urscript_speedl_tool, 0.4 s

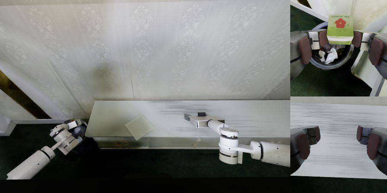R 337 885 526, 1 77 64, 100 -1 0, 101. L -595 994 519, -33 81 50, 89 8 46, 54. Base. Camera 983, -2 78 63, 100 2 0

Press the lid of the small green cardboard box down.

speedl(in_tool([0.000, 0.000, 0.000, 0.00, 0.00, 0.00]), a=5) # right
rq_move(1) # right
speedl(in_tool([-0.028, -0.111, 0.181, 0.23, -0.16, -0.48]), a=5) # left
rq_move(123) # left
set_base([0.000, 0.000, 0.000])
